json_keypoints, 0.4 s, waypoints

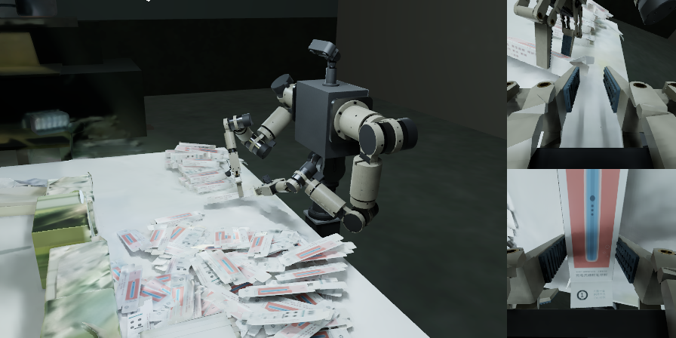R 356 -107 60, -6 41 -91, -28 -88 -38, 49. L 288 -43 102, 6 -92 -38, -95 -17 26, 28. Camera 944 1677 861, -32 -88 -34, -94 34 0
{"right": {"points": [363.7, -156.8, 169.6, 365.6, -77.1, 73.5, 346.7, -137.8, 47.4]}, "left": {"points": [280.8, 67.8, 146.9, 265.3, -47.1, 107.7, 310.9, -39.1, 95.5]}}

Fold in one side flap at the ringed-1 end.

{"right": {"points": [360.4, -154.6, 183.4, 371.9, -82.7, 84.3, 346.9, -126.1, 64.6]}, "left": {"points": [287.4, 81.1, 157.2, 268.2, -35.3, 118.6, 330.2, -24.8, 108.6]}}
